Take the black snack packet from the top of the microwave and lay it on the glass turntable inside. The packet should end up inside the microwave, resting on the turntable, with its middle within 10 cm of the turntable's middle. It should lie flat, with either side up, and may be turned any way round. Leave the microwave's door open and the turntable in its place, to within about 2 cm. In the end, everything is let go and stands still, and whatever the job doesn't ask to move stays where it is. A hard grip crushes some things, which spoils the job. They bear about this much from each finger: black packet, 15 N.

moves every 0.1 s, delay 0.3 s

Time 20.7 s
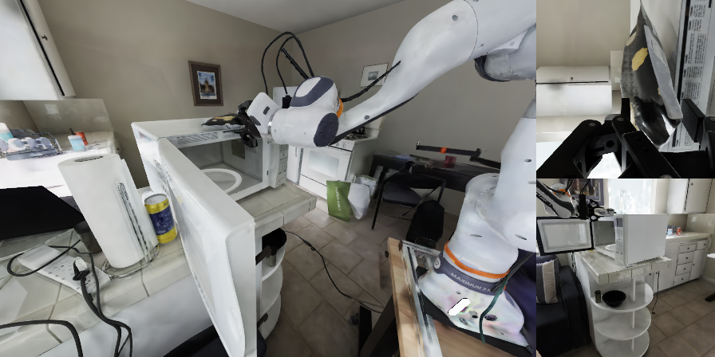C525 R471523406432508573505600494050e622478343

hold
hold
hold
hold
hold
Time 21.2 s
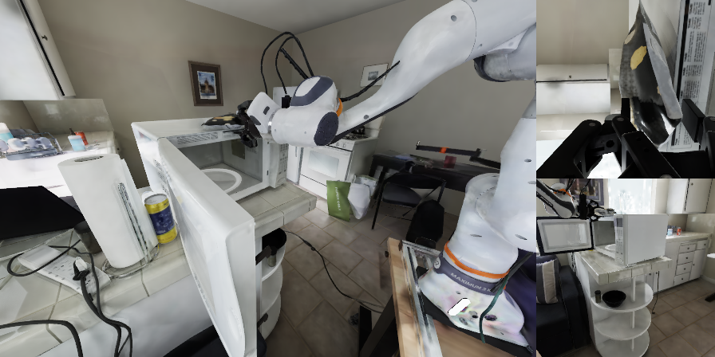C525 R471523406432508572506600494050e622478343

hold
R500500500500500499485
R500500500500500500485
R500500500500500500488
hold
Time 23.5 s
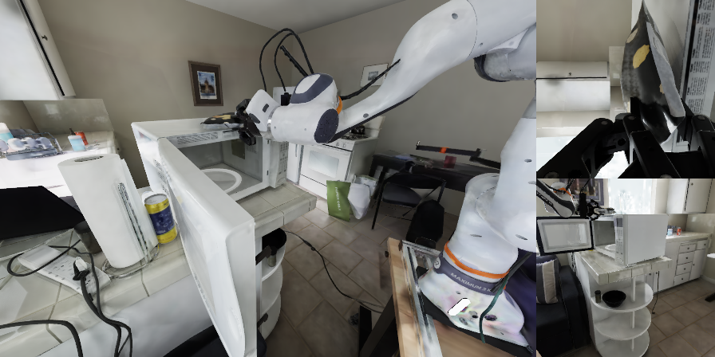C525 R470522405431508572506600494035e622478343

R504495499
R503498500
R502502500
R502503500
R502504500
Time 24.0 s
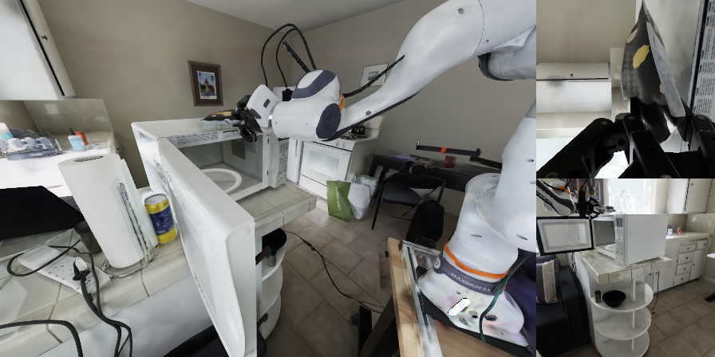C525 R471519405431508572506600494035e623478342

R502503500
R501502500
hold
hold
hold
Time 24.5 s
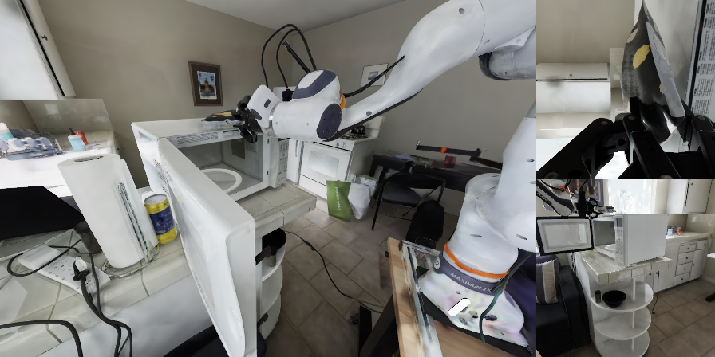C525 R472520405431509572506600494035e624478342

hold
R510498488
R519496477
R526494468
R532492462
R536491460501501500500
R537492462
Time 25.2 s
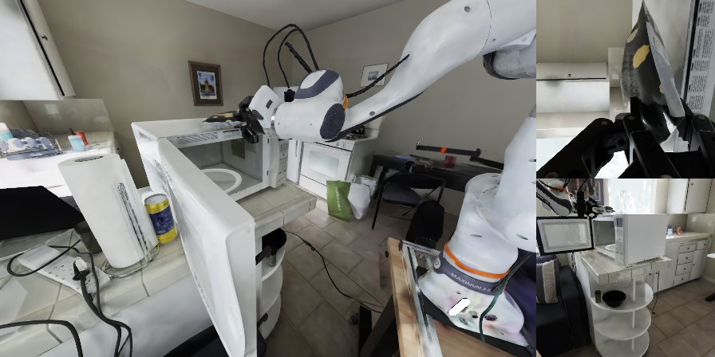C525 R475520400431510572507600493035e628477339

R538492463
R538492463
R536492465502502500500
R536493464502502500500
R536494464502502500500
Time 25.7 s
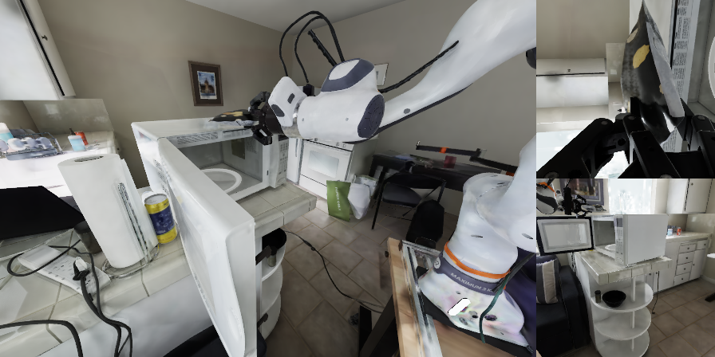C525 R486517385430511571507599491035e641476331

R535495465503503500500
R529510470501503498500
R522524474500502496500
R515532481499502496500
R505540489498502495500
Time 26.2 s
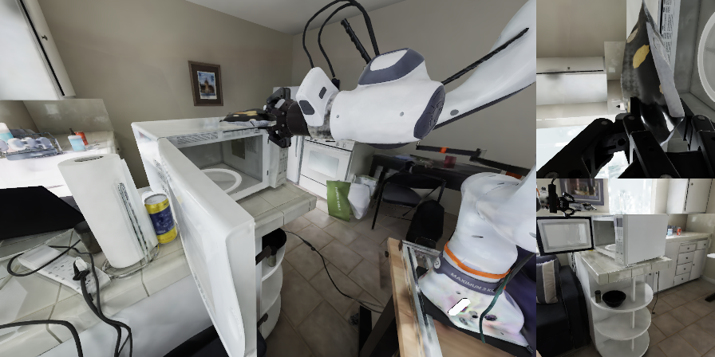C525 R497517372430513571508599490035e652476325

R498543495497502495500
R492546498497502496500
R489536499497502497500
R486539499496502498500
R483541499496502498500
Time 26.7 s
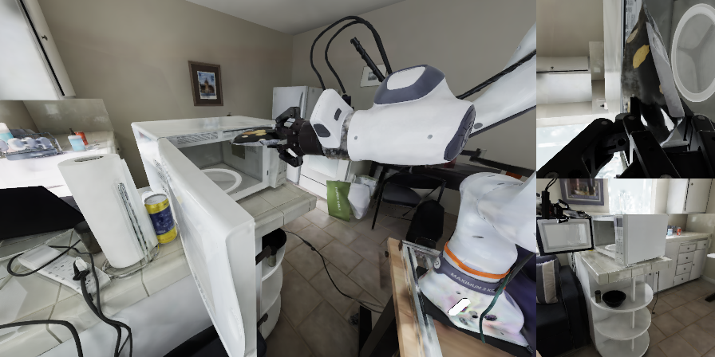C525 R501532368432521570516598486035e653477324

R482546499496502497500
R483536499497501498500
R478536503496501498500
R473534508496501499500
R467537512495501498500
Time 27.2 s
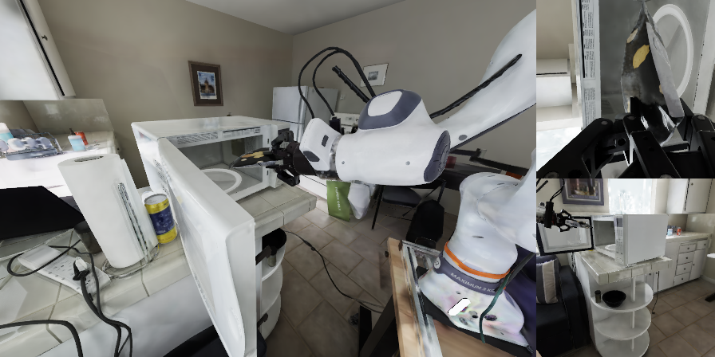C525 R499547368434530569522595480035e645476327

R469528512497500499500
R464526519497500500500
R459523524
R455523529498500501500
R461519524
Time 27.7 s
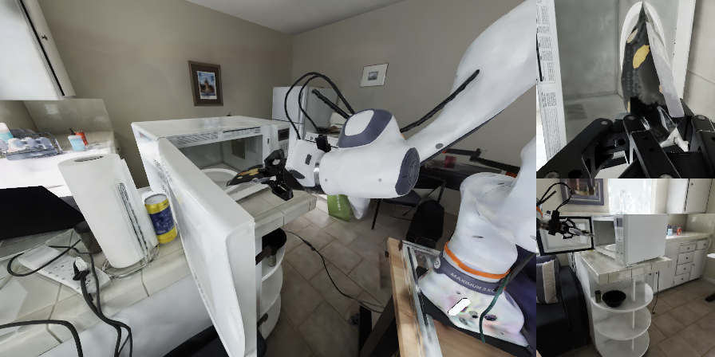C525 R495557371436536568526593476035e636476332

R458516526
R456513528498499501500
R452511533
R459509527
R457511528497498501500
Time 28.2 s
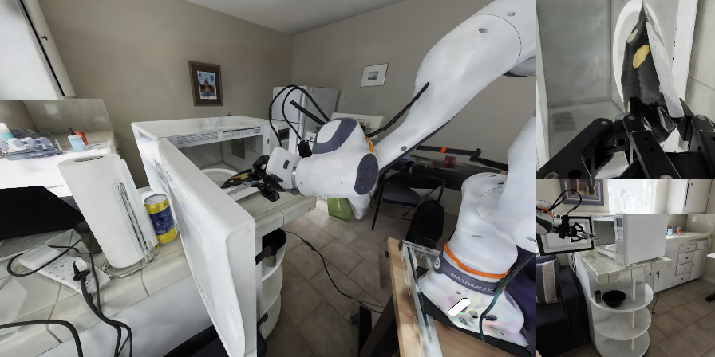C525 R485563381438537569527593474035e624478339

R455512529497498500500
R452511533498498500500
R458510527
R457512529499497499500
R456512530499497499500
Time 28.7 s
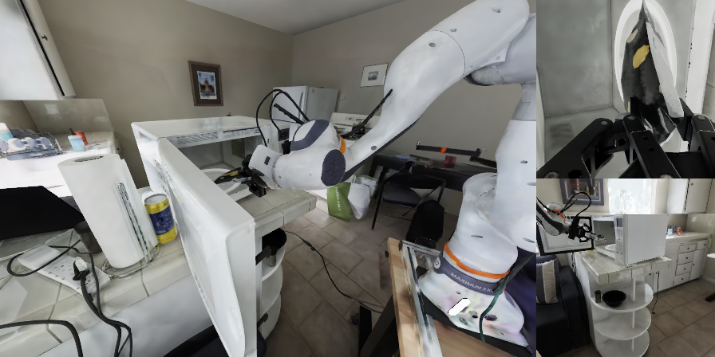C525 R476565390438539569526592471035e615481345

R452512535499497499500
R459510529499497499500
R458512530499497499500
R456513531498497499500
R453513535498498499500
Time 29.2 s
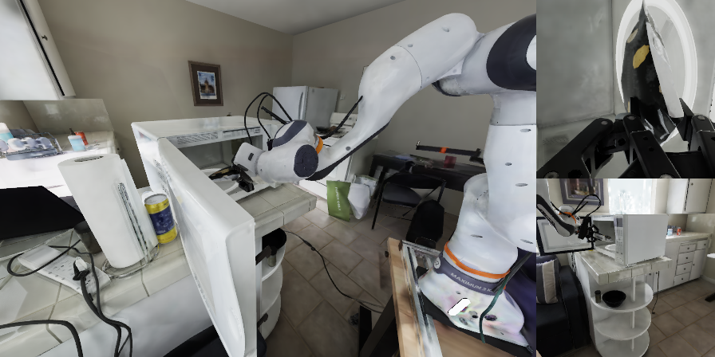C525 R465568401439541568528591470035e605487352

R460511529
R461514529
R463515526
R464514526498498500500
R468513523
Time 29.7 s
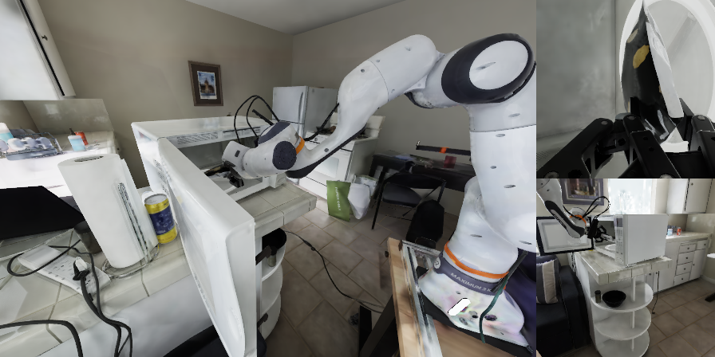C525 R456570410439542567530591470035e598493358

R472513521
R475514517
R478513514
R482511511
R484511510
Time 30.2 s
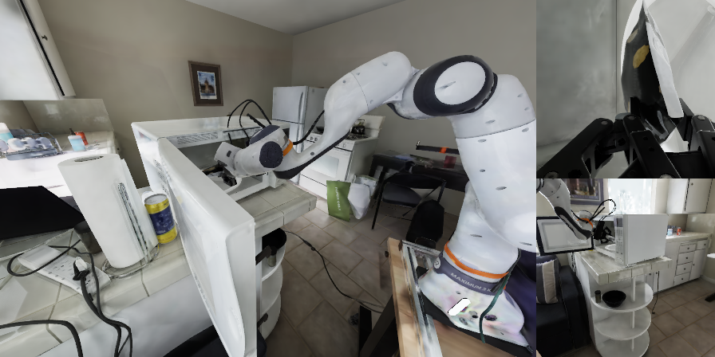C525 R448574417439543566530590470035e592499362

R485510510
R485511511
R485512511
R485511510
R487510509
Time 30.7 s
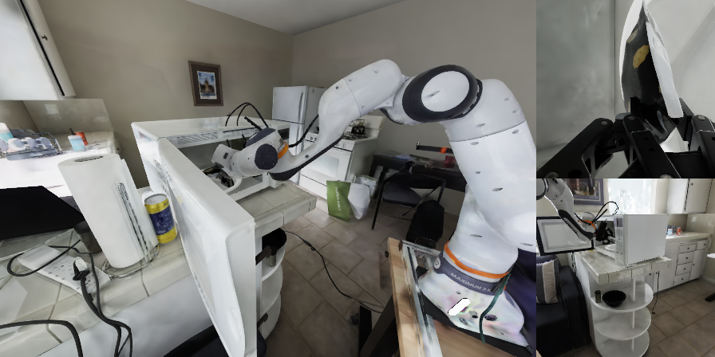C525 R446575419439543566530590469035e589502364

R488508507
R490507506
R490507505
R491507505
R492506505
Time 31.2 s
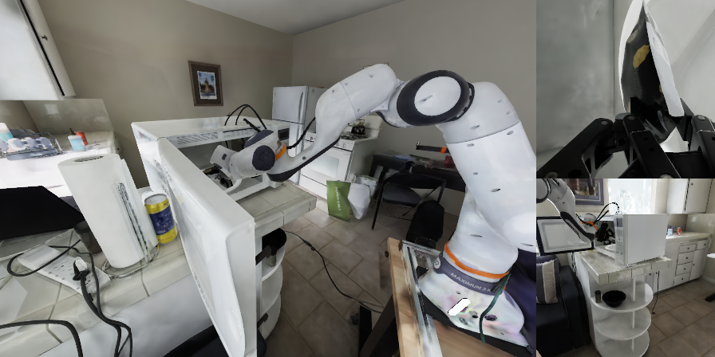C525 R445577420439543566530590469035e588504365

R494505504
R497504502
R499502500
hold
R501501498
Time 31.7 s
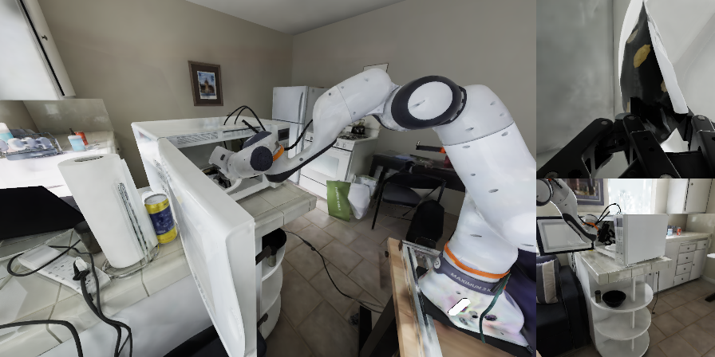C525 R442578422438543566530590469035e587506366

R501501498
R501500498
R501500498
R501500498
R501500498
R501500499
hold
R501500499500500499513
R502500499500500499513
R502500499500501500510
R502499501
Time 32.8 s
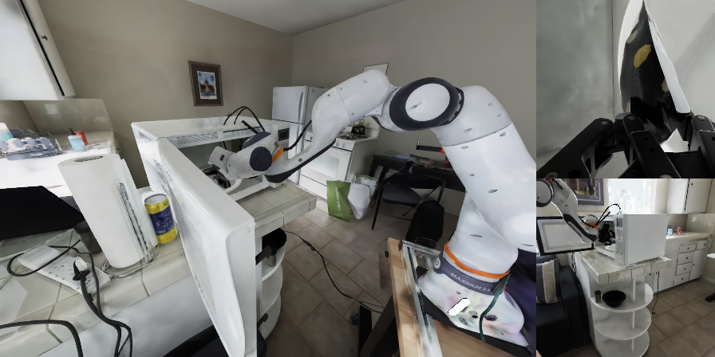C525 R442578421438543565530590469038e586507366

R502497502
R502497502
R502497502
R501497502
R501497502
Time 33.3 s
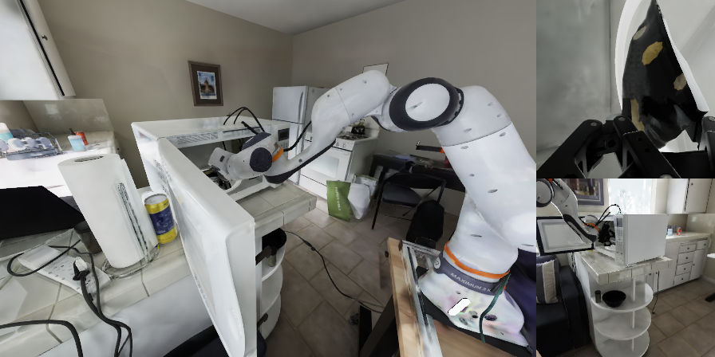C525 R442579421438544565531590469048e586507366

R501497501
R501497501
R502501500
R502506498
R505509495
R507512492
R513510485
R518506480
R523500475
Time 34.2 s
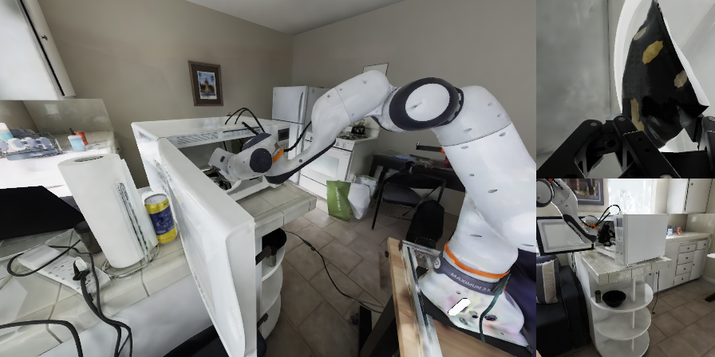C525 R443581421439544565530590468048e586506365

R526496473
R529494473
R530494473
R534490470
R537485468
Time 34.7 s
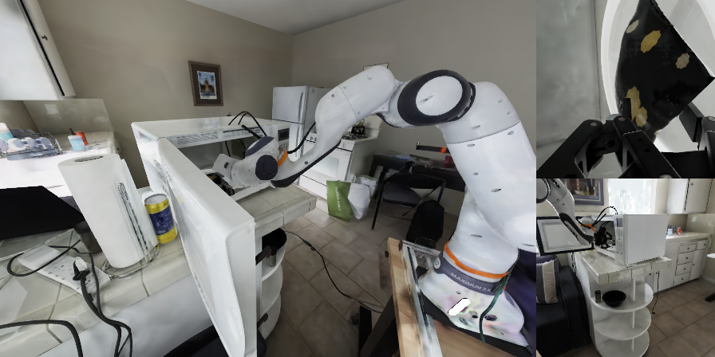C525 R448583414439545565530590467048e589502363

R533485473
R534480472
R535479472
R535479472
R529483478
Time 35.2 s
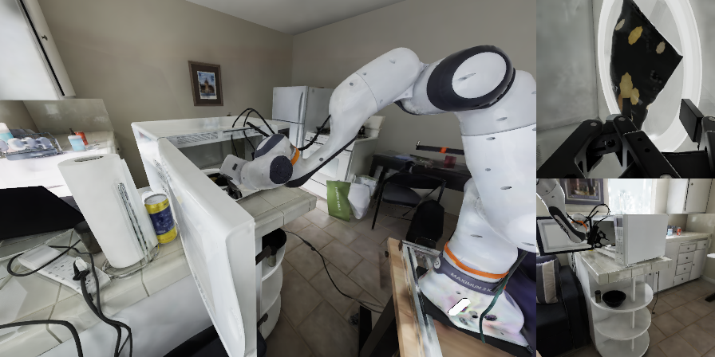C525 R457579404438544565530590468048e596494357

R527485480
R524488483
R522490485
R519492486
R517493488
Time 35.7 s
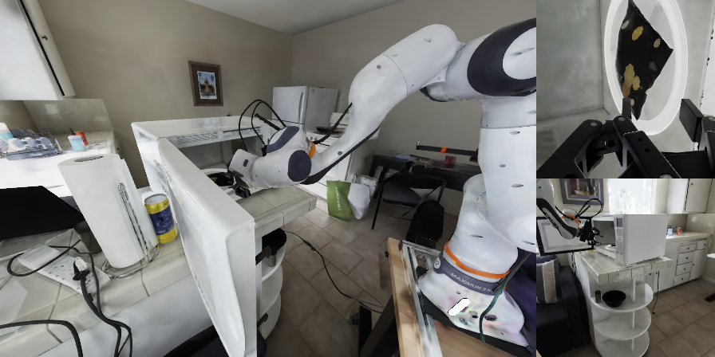C525 R465572396438543565530590469048e604487351

R514494489
R513494491
R512494491
R511495491
R510495492
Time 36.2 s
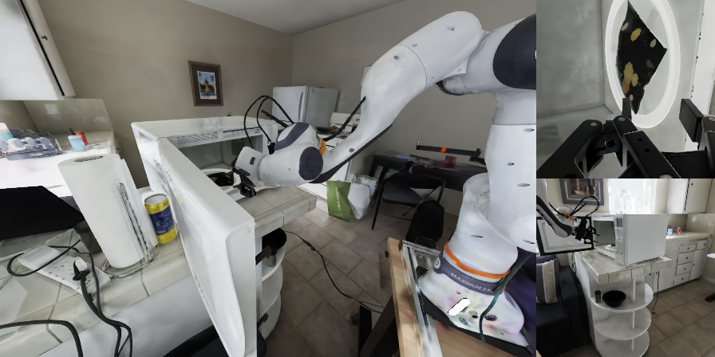C525 R469570392438543565530590469048e609484348

R508497493
R506498495
R505499497
R504499497
R504500498
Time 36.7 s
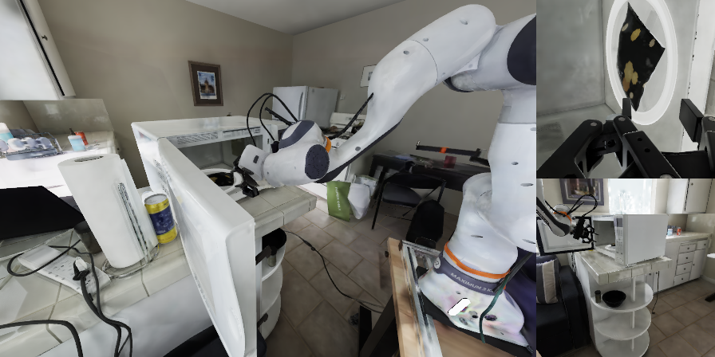C525 R471568390438543565530590469048e611483347

R503499498
R502499499
hold
hold
hold
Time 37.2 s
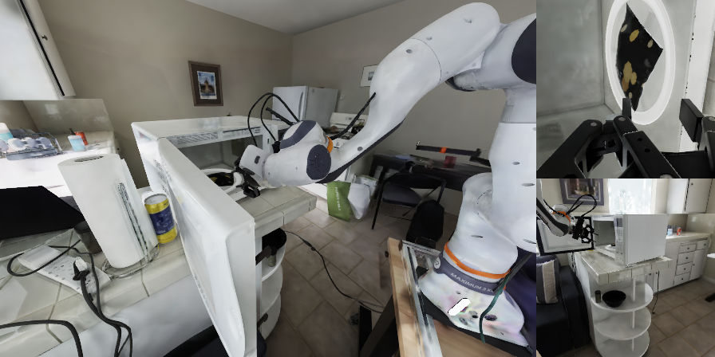C525 R472568389438543566530590469048e612482346

hold
hold
hold
hold
hold
hold
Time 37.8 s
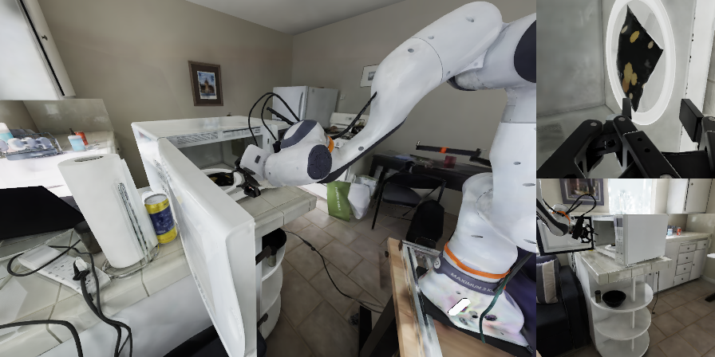C525 R473568390439543566530590469048e612482346

hold
hold
hold
hold
hold
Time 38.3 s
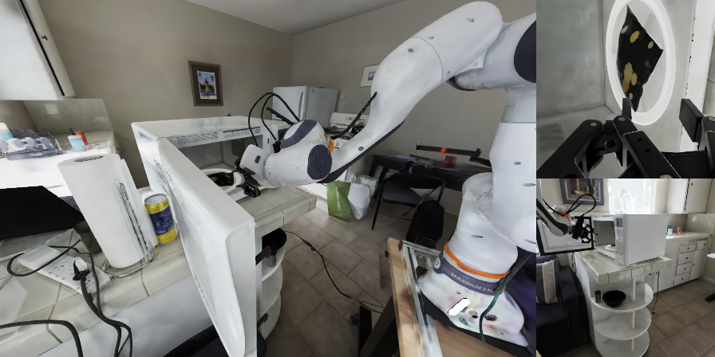C525 R473568390438543566530590469048e612482346

hold
hold
hold
hold
hold
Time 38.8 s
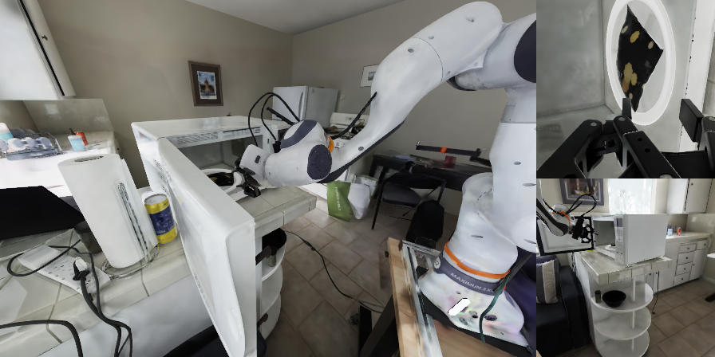C525 R473568390438543566530590469048e612482346

done
